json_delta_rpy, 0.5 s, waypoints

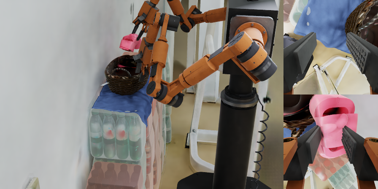R 530 -423 439, 45 -2 -89, 79 -47 40, 31. L 446 -26 402, 26 -28 -92, 44 -82 37, 47. Camera 154 1774 1264, 14 -87 -47, -99 -16 0

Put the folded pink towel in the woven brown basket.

{"right": {"position": {"x": -2.2, "y": 165.4, "z": -14.0}, "rotation": {"roll": -5.9, "pitch": 5.3, "yaw": 25.9}, "grip": 0.00}, "left": {"position": {"x": -0.1, "y": 0.0, "z": 0.0}, "rotation": {"roll": -0.1, "pitch": 0.0, "yaw": 0.1}, "grip": 0.66}}
